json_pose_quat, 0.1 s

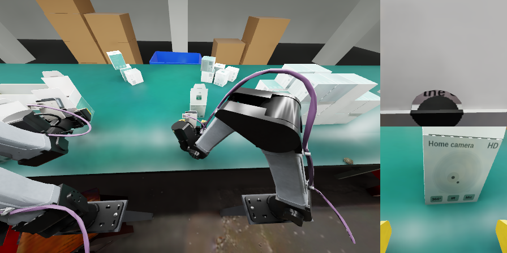R 383 -45 41, 96 -20 -22, -18 -98 11, 92. L 371 510 127, 95 29 -13, 29 -96 -2, 81. Camera -12 -5 466, 64 -4 -76, -4 -100 2
{"right": {"position": [0.383, -0.045, 0.041], "rotation": [0.098, 0.779, -0.037, 0.618], "gripper": 0.092}, "left": {"position": [0.371, 0.510, 0.127], "rotation": [0.106, -0.745, -0.103, -0.650], "gripper": 0.081}}

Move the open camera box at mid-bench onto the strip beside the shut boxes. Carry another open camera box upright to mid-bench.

{"right": {"position": [0.387, -0.044, 0.047], "rotation": [0.093, 0.771, -0.049, 0.627], "gripper": 0.093}, "left": {"gripper": 0.075}}
